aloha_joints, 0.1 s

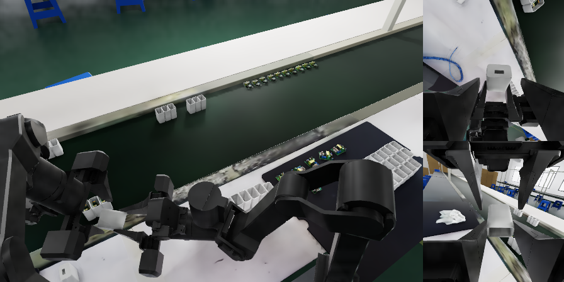R joints 39 100 28 69 -18 -12, 299 113 189, 54 84 -6, 83 -52 19, 33. L joints -1 99 91 -81 19 -58, 316 139 215, 1 -33 -95, 84 -51 19, 60. Camera -14 82 689, 61 -33 -72, -48 -88 0
[-0.014, 1.732, 1.588, -1.412, 0.334, -1.006, 0.69, 0.680, 1.753, 0.483, 1.208, -0.314, -0.212, 0.38]

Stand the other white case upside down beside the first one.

[-0.014, 1.732, 1.588, -1.412, 0.334, -1.006, 0.70, 0.682, 1.749, 0.484, 1.216, -0.312, -0.211, 0.33]
